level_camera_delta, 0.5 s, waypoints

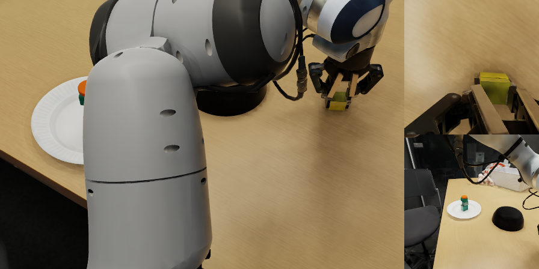R 264 839 791, -1 100 0, 100 1 -2, 33. Camera 856, 0 77 64, 100 0 0

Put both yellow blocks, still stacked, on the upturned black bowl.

R497476501500498500468
